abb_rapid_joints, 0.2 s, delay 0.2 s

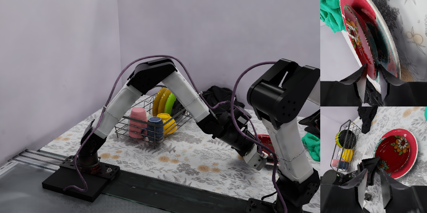R joints -46 62 34 -21 -70 4, 253 -338 181, 83 49 -26, 15 -65 -75, 26. L joints -66 130 79 16 -10 85, 300 -198 39, 49 -66 -56, -32 47 -83, 22. Camera -684 -224 579, 86 35 -38, 37 -93 0
T_ROB_R: MoveAbsJ [-46.4,61.7,34.3,-21.2,-69.9,4.3], vmax, fine, tool0;
T_ROB_R: g_MoveTo 26.2;
T_ROB_L: MoveAbsJ [-65.7,130.0,78.7,16.1,-9.5,84.8], vmax, fine, tool0;
T_ROB_L: g_MoveTo 22.1;

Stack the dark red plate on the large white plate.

T_ROB_R: g_MoveTo 26.1;
T_ROB_L: MoveAbsJ [-65.0,124.0,87.3,-12.1,-7.4,81.7], vmax, fine, tool0;
T_ROB_L: g_MoveTo 21.9;
